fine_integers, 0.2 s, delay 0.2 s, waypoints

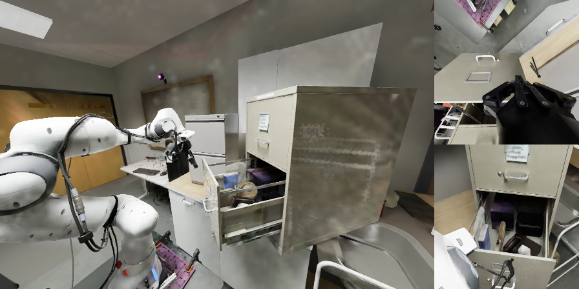R 342 -45 396, 29 -25 -93, 68 73 2, 0. Camera -182 -539 686, 82 53 -23, 53 -84 -4
34230,-4531,39568,10232,25713,-1754,0

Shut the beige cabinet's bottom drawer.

35947,-8178,39068,9820,25569,-2057,3
